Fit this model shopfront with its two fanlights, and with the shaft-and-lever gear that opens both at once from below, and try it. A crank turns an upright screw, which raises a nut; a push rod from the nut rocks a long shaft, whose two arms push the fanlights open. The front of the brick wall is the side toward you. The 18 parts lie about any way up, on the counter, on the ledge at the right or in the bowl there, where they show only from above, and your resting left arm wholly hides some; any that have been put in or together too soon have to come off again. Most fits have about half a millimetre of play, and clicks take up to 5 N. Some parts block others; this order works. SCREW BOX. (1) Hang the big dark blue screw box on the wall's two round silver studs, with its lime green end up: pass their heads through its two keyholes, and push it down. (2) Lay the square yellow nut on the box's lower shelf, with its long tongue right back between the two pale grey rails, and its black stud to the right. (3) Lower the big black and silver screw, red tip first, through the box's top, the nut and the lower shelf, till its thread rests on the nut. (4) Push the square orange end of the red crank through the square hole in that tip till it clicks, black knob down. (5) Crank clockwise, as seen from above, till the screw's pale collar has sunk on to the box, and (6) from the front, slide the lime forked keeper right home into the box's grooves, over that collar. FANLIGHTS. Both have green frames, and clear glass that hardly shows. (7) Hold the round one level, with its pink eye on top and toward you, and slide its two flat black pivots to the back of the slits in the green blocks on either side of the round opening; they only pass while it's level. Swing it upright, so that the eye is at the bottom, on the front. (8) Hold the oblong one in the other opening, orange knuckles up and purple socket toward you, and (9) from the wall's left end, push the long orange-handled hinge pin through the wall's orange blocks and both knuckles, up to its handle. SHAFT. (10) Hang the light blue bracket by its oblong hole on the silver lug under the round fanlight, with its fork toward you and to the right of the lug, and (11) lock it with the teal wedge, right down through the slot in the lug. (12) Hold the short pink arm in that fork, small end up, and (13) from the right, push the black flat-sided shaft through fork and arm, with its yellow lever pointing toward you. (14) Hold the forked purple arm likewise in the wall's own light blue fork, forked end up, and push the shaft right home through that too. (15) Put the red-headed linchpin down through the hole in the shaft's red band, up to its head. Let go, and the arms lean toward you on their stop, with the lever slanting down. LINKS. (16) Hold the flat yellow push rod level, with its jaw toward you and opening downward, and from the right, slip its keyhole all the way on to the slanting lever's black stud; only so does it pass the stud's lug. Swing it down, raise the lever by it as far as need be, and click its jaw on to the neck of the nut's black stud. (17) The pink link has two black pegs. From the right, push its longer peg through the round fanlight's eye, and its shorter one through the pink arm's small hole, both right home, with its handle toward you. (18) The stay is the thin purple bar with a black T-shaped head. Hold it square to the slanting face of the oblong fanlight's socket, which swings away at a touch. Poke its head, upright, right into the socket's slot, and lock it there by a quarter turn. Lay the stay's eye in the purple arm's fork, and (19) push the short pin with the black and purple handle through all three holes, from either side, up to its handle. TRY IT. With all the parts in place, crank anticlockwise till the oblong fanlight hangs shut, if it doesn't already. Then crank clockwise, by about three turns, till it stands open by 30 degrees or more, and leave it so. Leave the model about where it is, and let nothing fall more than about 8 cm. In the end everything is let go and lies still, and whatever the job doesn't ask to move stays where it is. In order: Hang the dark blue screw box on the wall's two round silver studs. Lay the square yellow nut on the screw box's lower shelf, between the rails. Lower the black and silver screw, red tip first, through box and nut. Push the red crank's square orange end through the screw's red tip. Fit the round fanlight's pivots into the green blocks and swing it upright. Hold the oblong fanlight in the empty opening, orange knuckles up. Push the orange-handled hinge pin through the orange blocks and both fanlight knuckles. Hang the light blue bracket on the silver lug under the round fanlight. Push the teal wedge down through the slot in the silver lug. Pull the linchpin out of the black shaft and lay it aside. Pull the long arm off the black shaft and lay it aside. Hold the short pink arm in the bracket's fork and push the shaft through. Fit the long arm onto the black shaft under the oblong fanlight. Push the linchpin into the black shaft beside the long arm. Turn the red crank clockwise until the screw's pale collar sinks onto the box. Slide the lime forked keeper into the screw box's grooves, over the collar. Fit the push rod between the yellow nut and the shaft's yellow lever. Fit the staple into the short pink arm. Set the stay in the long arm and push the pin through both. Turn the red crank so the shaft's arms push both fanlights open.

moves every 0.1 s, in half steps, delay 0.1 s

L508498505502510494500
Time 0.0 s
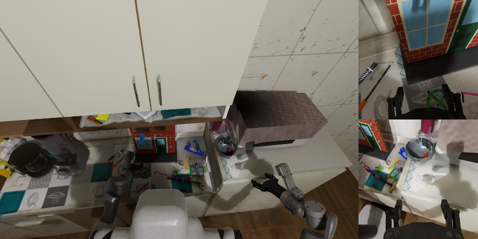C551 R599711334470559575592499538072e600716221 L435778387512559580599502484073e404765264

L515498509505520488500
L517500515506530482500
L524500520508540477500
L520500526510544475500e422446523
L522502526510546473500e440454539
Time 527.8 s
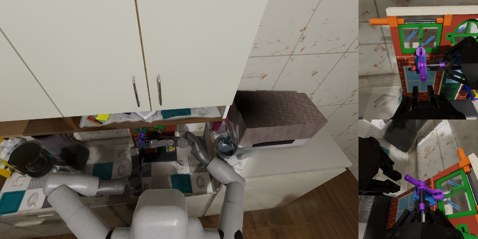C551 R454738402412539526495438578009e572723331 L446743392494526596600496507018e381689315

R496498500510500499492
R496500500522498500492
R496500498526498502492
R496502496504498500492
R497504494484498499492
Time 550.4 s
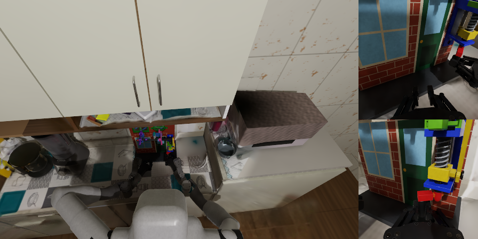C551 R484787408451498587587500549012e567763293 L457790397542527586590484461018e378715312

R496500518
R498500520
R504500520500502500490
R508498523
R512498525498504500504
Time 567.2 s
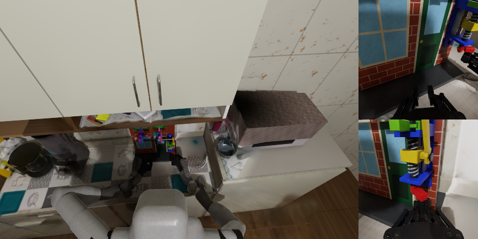C551 R495787408454499589589500546012e573761290 L457790397542527586590484461018e378715312

R463502481498492500500
R465500483500494500500
R465498483500494500500
R465498485500494502500
R471496488
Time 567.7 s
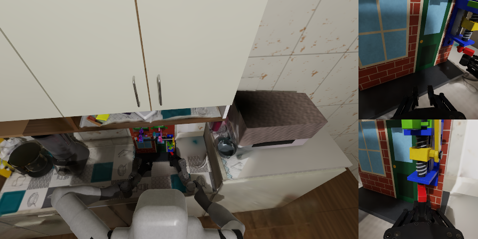C551 R492788406453500588588500547012e572762289 L457790397542527586590484461018e378715312

R471496490
R471496490
R469496491502494500490
R466496493
R466496493
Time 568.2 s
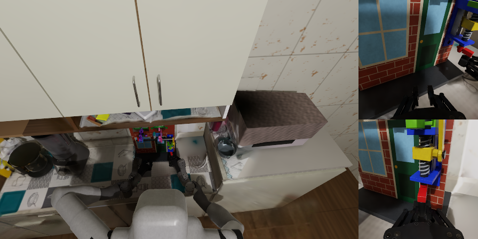C551 R491788406454499589589500546012e571762289 L457790397542527586590484461018e378715312

R469494491
R469494491500494500490
R469494491500494500490
R469494489500494500490
R469494489500492500490
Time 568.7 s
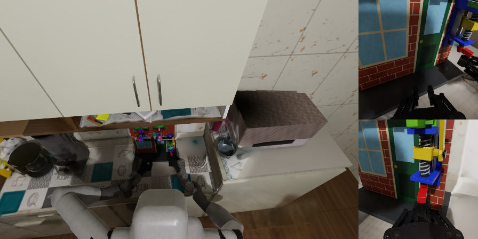C551 R491788406455499589589500545012e571762290 L457790397542527586590484461018e378715312

R469494489500492502490
R469494489500492502490
R469494489500492500490
R471494490500492500490
R471494490500492500490
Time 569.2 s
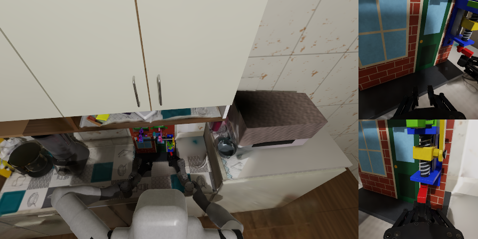C551 R491788406454499589589500546012e571762290 L457790397542527586590484461018e378715312

R471494490500494500490
R471494490502494500490
R473494490502494502490
R473494490500494502490
R473494490500492502490
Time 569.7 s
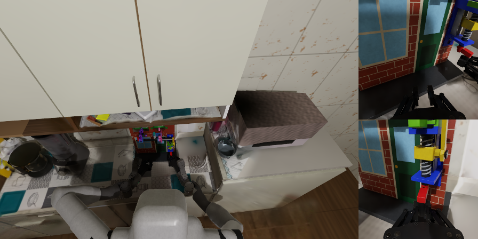C551 R491788406454499589589500546012e571762290 L457790397542527586590484461018e378715312

R473494490500492500490
R473494492500494500490
R473494492502494500490
R475494492502494500490
R475494490500494502490
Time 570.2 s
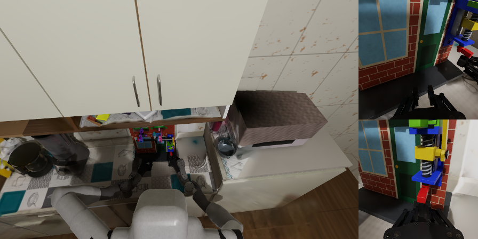C551 R490788406454499589589500546012e571762290 L457790397542527586590484461018e378715312

R475494490500494502490
R475494492500494500490
R475494492500494500490
R475494492500494500490
R475494492502494500490
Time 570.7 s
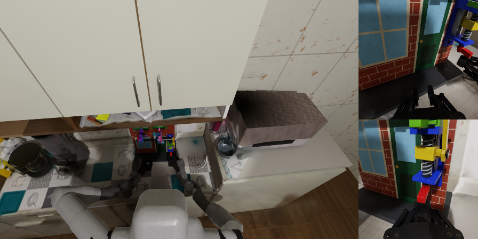C551 R490788406454500589589500546012e571762290 L457790397542527586590484461018e378715312

R477494492502494502490
R477494492500494502490
R477494492500494500490
R477494492500494500490
R479494492
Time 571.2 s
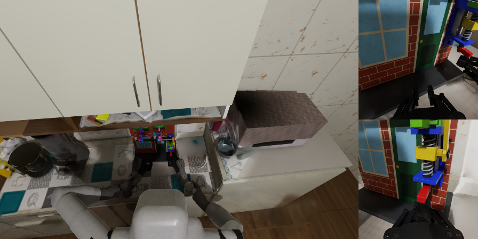C551 R490788406454500589589500546012e571762290 L457790397542527586590484461018e378715312

R479494492
R479494492
R479494492502494502505
R481494492502492502500
R476494494502494500490
R474496498
R470496501
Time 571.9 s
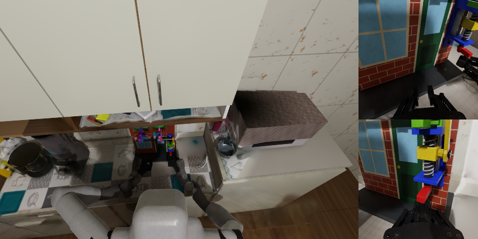C551 R489788406453499588588500547012e570762290 L457790397542527586590484461018e378715312

R472496504
R475496506
R479498508
R481498510
R483498513
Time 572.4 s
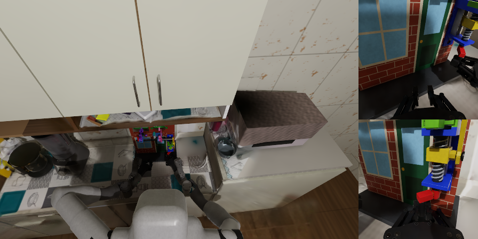C551 R485788408452499588588500548012e567763293 L457790397542527586590484461018e378715312

R485498515
R489498515
R491500515
R493500515
R498500518500502500490
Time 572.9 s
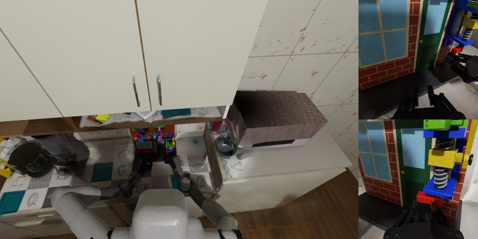C551 R483787411451498587587500549012e564762295 L457790397542527586590484461018e378715312

R502500520
R504500520500500500504
R508500521500500498500
R509500517498502498506
R507500511
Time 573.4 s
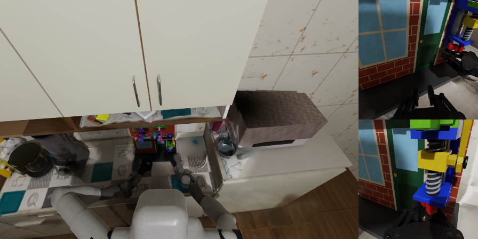C551 R485787416453499588588499547012e563761298 L457790397542527586590484461018e378715312

R505500508
R503502508
R505502508
R507502509
R509502511
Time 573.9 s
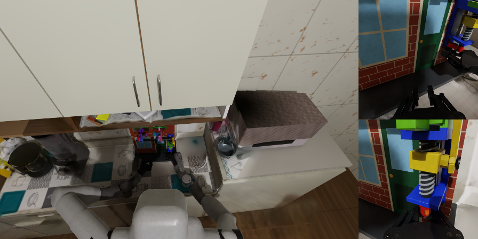C551 R486787417452498588588500548012e563761299 L457790397542527586590484461018e378715312

R513504513
R515504513
R519504514
R521504514
R525504514
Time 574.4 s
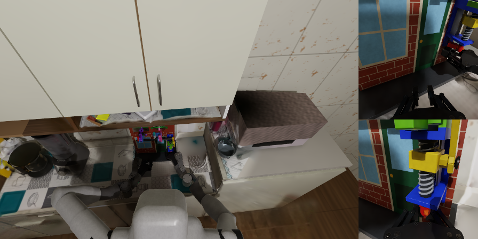C551 R486787418451498587587500549012e563761299 L457790397542527586590484461018e378715312

R527506514
R531506515
R533506515498506498500
R535506515498506498500
R537506513498506500490
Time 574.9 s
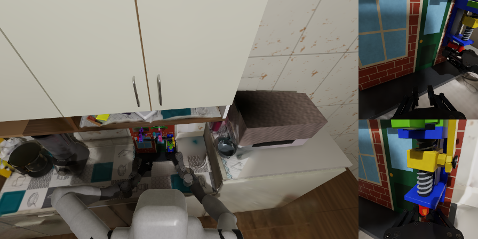C551 R487788418450499587587500550012e564761299 L457790397542527586590484461018e378715312

R535504511
R514504503
R510504503
R508504503
R508504503
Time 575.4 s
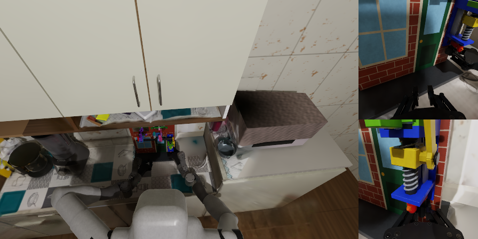C551 R490788419452499587587500548012e565760299 L457790397542527586590484461018e378715312

R508504503
R508504503
R508504503
R508504503
R508504503
R508504503
R508504503
R508504503
R508504503
R514504501
R520504498
R520504496
R517504493
R515504489
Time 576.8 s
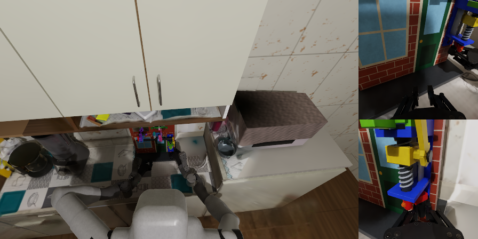C551 R493788418452499588588500548012e567760298 L457790397542527586590484461018e378715312

R515504487
R511504485500498500490
R507504485
R506504482
R504504480
